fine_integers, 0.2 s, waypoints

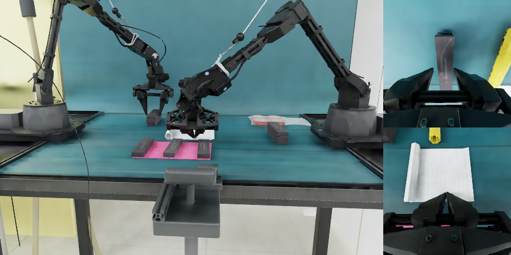R 5 -2 15, 72 1 -69, 1 -100 0, 0. L 231 170 41, 0 1 -100, 0 -100 -1, 45. Camera -936 -62 265, 97 7 -23, 7 -100 0
490,-227,1486,-28851,-112,-12316,0,23142,17030,4052,-31275,35,76,4509

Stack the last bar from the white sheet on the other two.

438,-526,695,-29016,-154,-12199,0,22293,16157,7556,-32029,-226,-765,5033
